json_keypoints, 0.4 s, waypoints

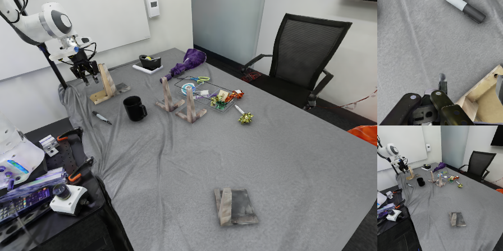R 351 294 142, 4 -28 -96, -70 67 -23, 56. Camera 263 -713 611, 40 62 -68, 81 -59 -6
{"arm": {"points": [346.8, 328.0, 257.4, 378.0, 268.3, 151.1, 324.5, 319.3, 133.8]}}

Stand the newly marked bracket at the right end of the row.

{"arm": {"points": [421.2, 340.4, 324.5, 428.4, 301.6, 204.9, 414.1, 376.3, 204.0]}}
